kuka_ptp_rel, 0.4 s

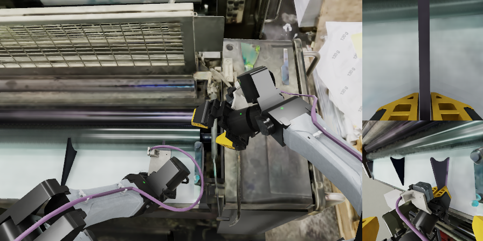R joints 28 93 69 -33 -37 53, 297 -5 164, 9 74 -67, -20 -65 -74, 84. L joints -47 89 29 -11 -22 -40, 223 132 -16, 47 5 -88, -4 -100 -7, 7. Camera -5 -6 854, 43 9 -90, 4 -100 -8

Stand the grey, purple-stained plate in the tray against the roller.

R: GRIP(84.4)
L: PTP_REL {A1 0.99, A2 2.89, A3 -0.25, A4 3.65, A5 0.13, A6 2.20}
L: GRIP(0.0)
